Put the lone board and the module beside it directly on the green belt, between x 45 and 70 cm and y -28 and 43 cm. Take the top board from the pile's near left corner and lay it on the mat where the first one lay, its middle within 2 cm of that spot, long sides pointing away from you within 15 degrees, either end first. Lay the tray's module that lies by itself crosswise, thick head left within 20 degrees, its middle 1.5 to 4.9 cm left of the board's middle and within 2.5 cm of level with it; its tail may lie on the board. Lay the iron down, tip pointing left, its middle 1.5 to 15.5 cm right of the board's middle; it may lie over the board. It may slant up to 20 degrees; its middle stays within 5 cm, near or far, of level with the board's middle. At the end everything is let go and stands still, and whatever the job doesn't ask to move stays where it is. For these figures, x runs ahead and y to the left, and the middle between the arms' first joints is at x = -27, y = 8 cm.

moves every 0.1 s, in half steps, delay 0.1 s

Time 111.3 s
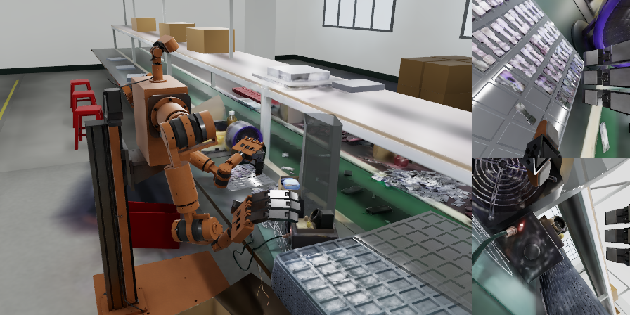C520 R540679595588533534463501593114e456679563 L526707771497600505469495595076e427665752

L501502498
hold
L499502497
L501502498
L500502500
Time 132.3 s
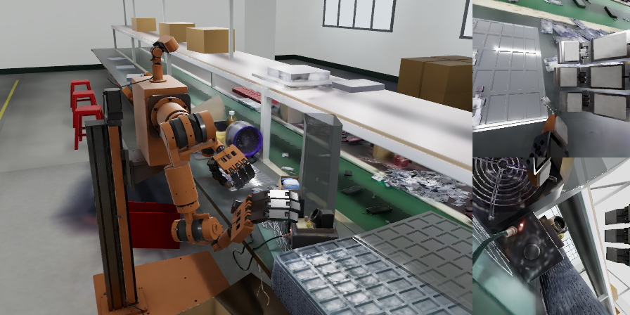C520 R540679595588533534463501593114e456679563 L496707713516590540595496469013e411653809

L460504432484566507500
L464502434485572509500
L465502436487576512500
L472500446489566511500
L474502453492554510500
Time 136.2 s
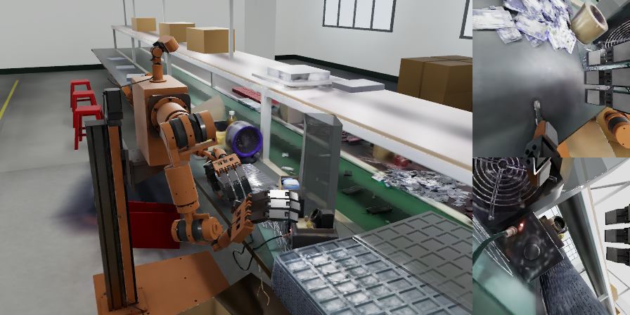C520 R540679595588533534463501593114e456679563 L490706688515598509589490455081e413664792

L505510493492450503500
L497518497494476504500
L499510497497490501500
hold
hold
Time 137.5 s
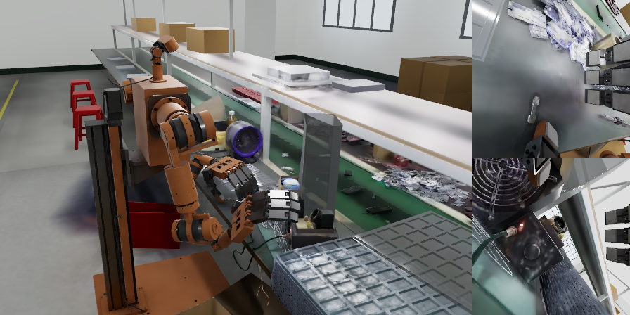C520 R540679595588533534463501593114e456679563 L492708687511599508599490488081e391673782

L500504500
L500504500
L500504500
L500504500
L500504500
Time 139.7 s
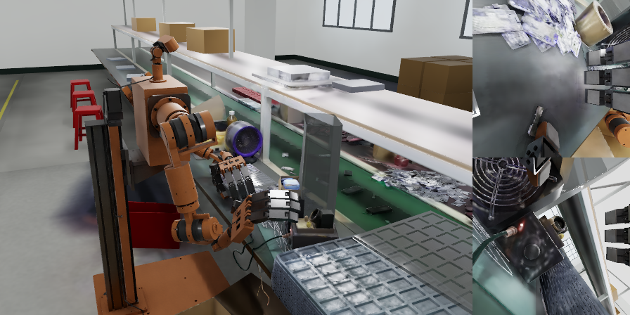C520 R540679595588533534463501593114e456679563 L494709693513599501582490443081e421662789

hold
hold
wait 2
L506500507500510500500
L512500513500518500500
L517498516501520498500
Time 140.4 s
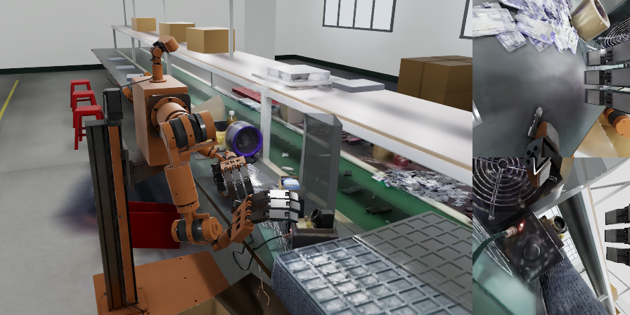C520 R540679595588533534463501593114e456679563 L495709694512599500577490437081e428659786

L515498517500522500500
L513498516500520500500
L511496511500516500500
L505496504500508500500
L503496499
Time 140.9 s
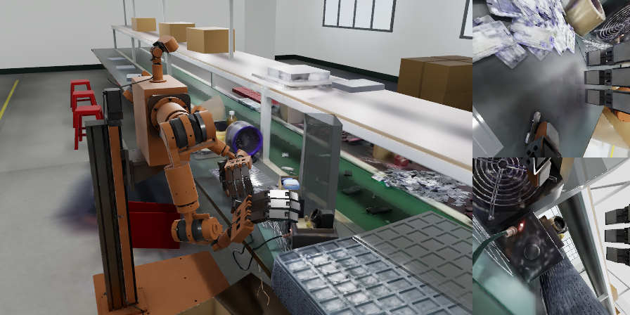C520 R540679595588533534463501593114e456679563 L498709698512599498565490425081e443650776

L498500499
L494500498
L493496495
L491496496
L491486496
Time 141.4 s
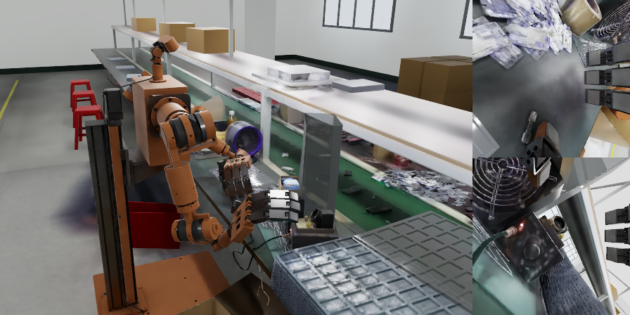C520 R540679595588533534463501593114e456679563 L497708697514599498565489424081e442651777

L494478498
L498486499
hold
hold
hold
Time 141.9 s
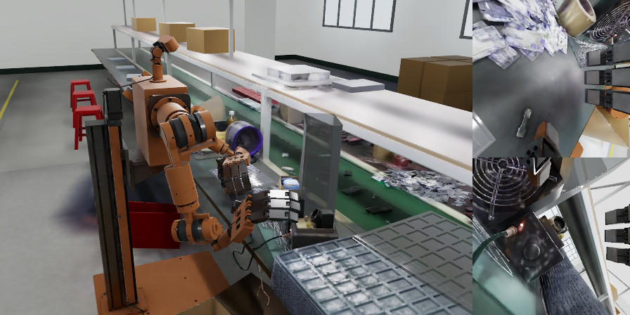C520 R540679595588533534463501593114e456679563 L496705697514599498565489424081e438652782

hold
L499500508503490499475
L496498516504480500475
L491500533511460500500
L488496545515446500500
L486502550516442502500
L488504547516444502500
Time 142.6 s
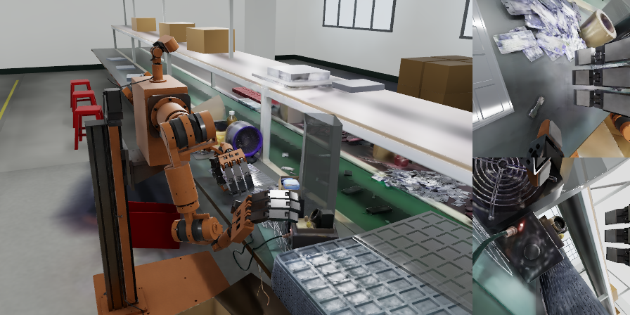C520 R540679595588533534463501593114e456679563 L494704703512599511585495448056e418657799

L487508542514450503500
L489510539513454505500
L489510537512456507500
L490510535510458506500
L491510529509466506500
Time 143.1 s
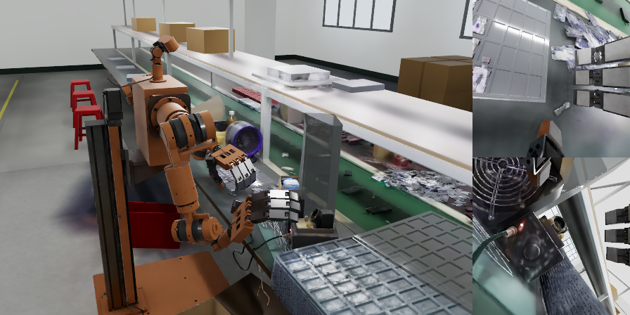C520 R540679595588533534463501593114e456679563 L492705714499597526600503491056e397658809

L494508521507474505500
L497504512504486501500
hold
hold
hold
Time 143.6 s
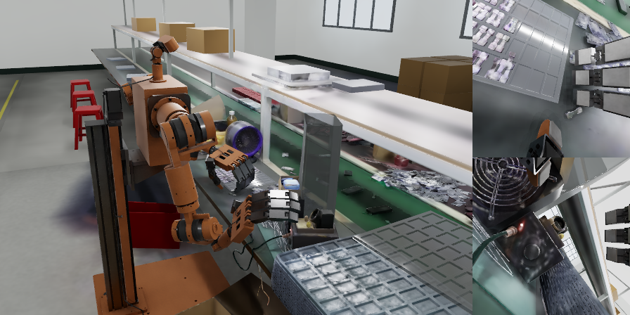C520 R540679595588533534463501593114e456679563 L490707718493595529600506507056e393658810

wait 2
L500502500
L500504500
L500504500
L498504499
L500504500
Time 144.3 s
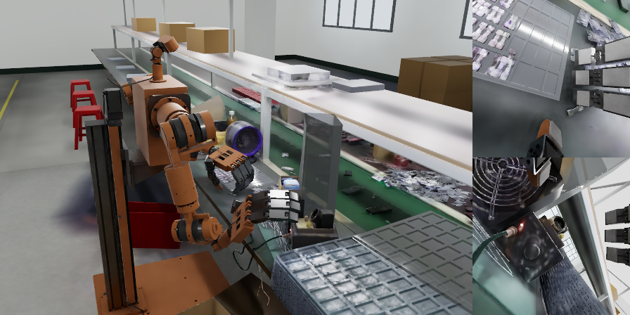C520 R540679595588533534463501593114e456679563 L489707717492595529600506506056e392659809

L500504500
L500500500
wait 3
L498502495
L494504489
L496504490500506500500
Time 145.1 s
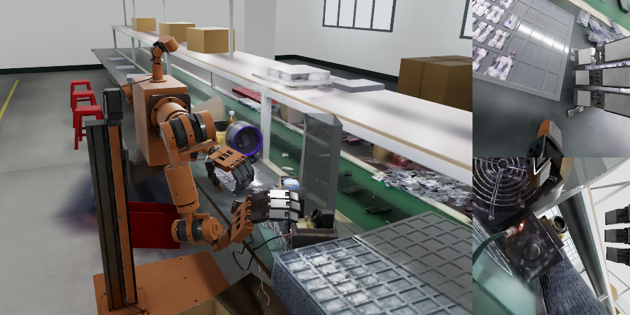C520 R540679595588533534463501593114e456679563 L490708717493595529600506507056e393659809

L499502493500514500500
L500500494500520500500
L502498494500526500500
L504498495500528500500
L503498493500528500500
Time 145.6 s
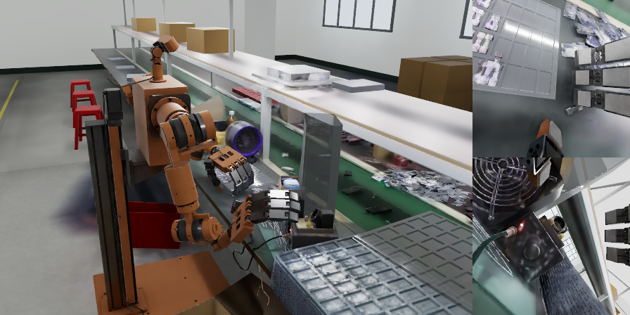C520 R540679595588533534463501593114e456679563 L490708715498595530599505490056e398657810

L501498492500530500500
L500500494500530500500
L500500496500524500500
L500498496499520502500
L499498497499510502500
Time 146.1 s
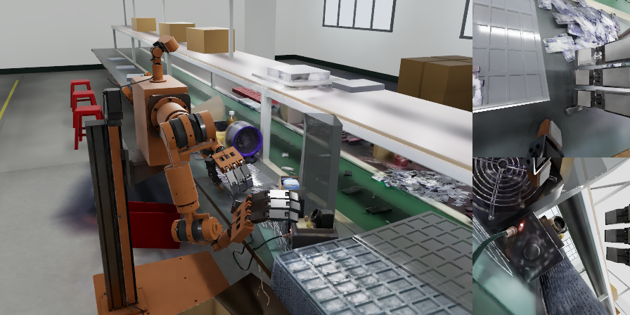C520 R540679595588533534463501593114e456679563 L490708714506595530594505465056e408653811

hold
hold
hold
L505494504501498498500
L510488506503496497500
L508484507511480494500
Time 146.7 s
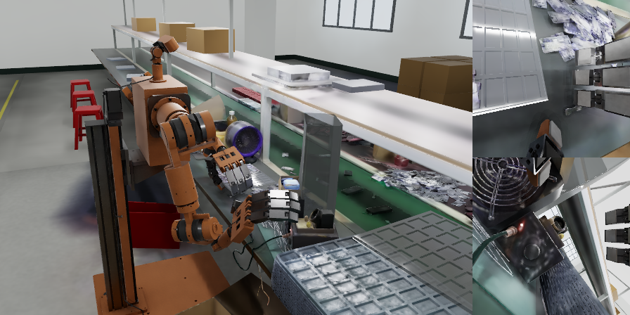C520 R540679595588533534463501593114e456679563 L491707713506595530593505464056e409652811

L506480511516466487500
L506486513516448481500
L508490512517430479500
L507496509498428478500
L509498510481426473500
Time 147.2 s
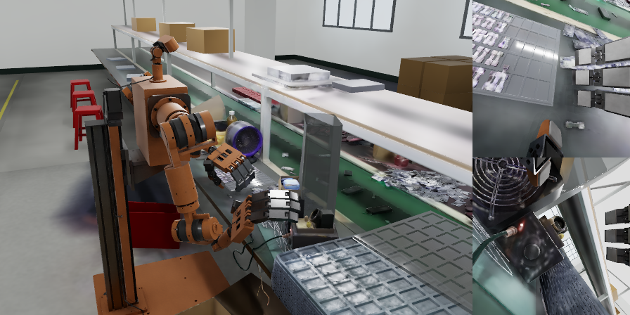C520 R540679595588533534463501593114e456679563 L492704716502591542600495507056e405652813

L498512506474440474500e377586403
L497516503474452472500e433544430
L503514503486466477500
L501516503493478486500
L500508500498490495500
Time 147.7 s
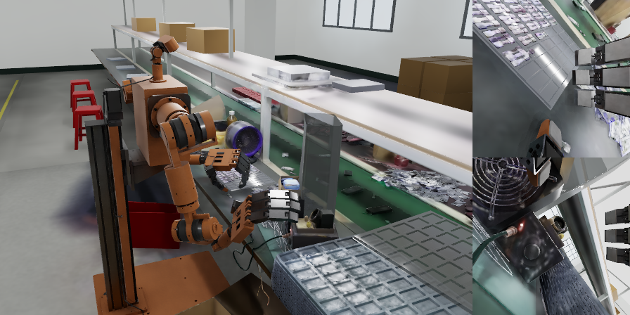C520 R540679595588533534463501593114e456679563 L494707718506597525582481554056e384669794

hold
hold
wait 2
L503500499
L503502497
L503502497
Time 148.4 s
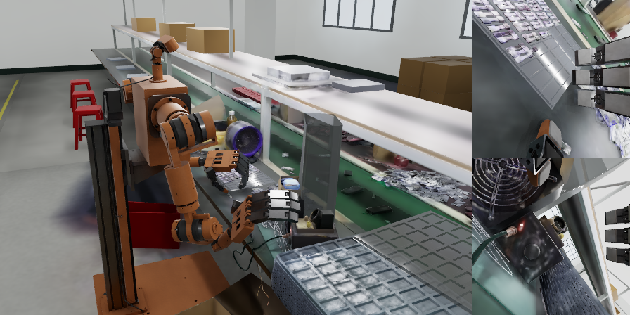C520 R540679595588533534463501593114e456679563 L494708717507597524580480556056e383670791

L503502499
L503502499
L504502500
L504502500
L504502500
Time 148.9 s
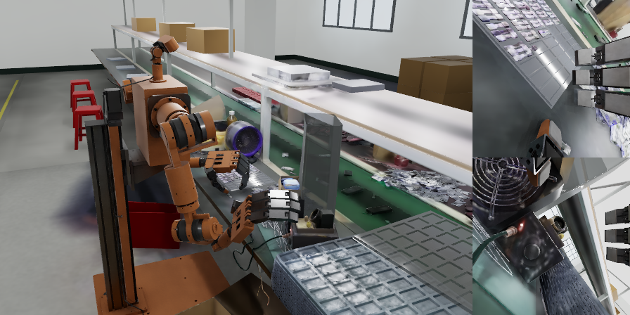C520 R540679595588533534463501593114e456679563 L494708717506597525580480556056e384670790

hold
L501502498
L500504500
hold
L500502500
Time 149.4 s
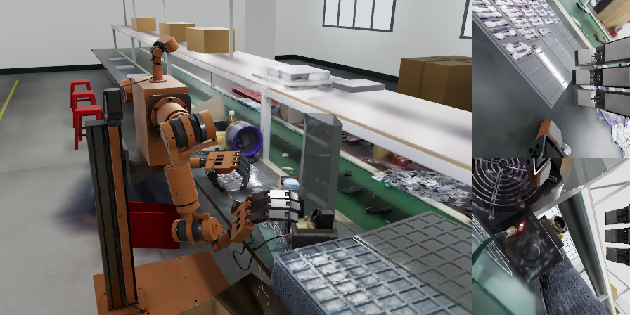C520 R540679595588533534463501593114e456679563 L495709717506597524581480556056e384670790

L500504500
L502504501
L500500500
L500500500
hold
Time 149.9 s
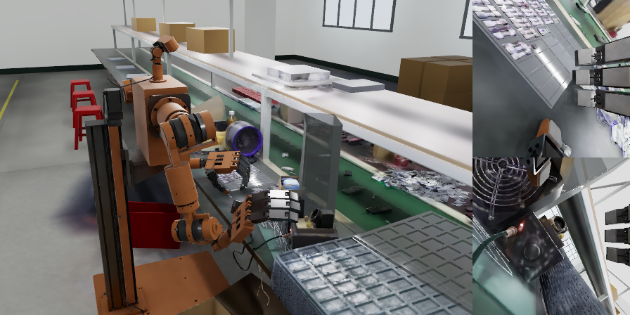C520 R540679595588533534463501593114e456679563 L495709717507597524580480556056e384670790

hold
L501500496
L502498494
L503498493
L506500490
L507500488
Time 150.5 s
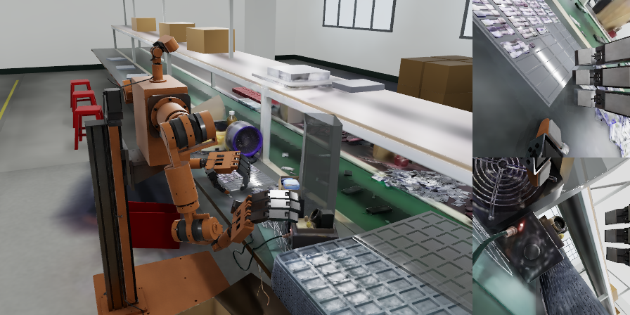C520 R540679595588533534463501593114e456679563 L495709715507597525580480556056e385671789

L505500487
L506500485
L506500485
L504500489
L504500491
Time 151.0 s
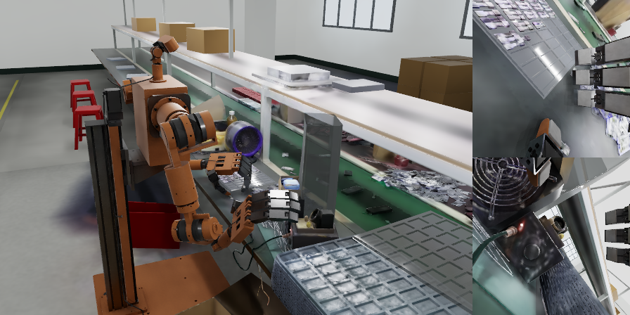C520 R540679595588533534463501593114e456679563 L497709712507597524581480556056e386672786

L503500497
hold
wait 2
L501492507
L503482514
L523474522496498500500
